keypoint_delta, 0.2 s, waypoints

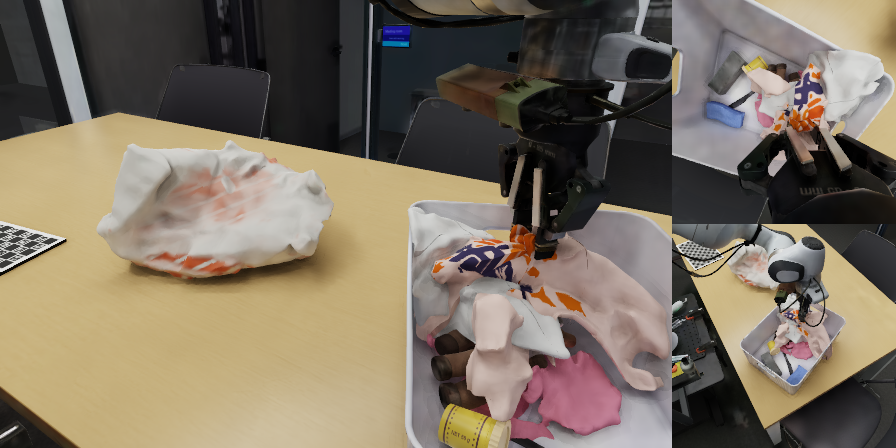R 210 242 427, 1 100 -2, -25 2 97, 32. Camera 409, 0 46 89, 100 1 0

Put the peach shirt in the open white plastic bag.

R495498499488501534504499472
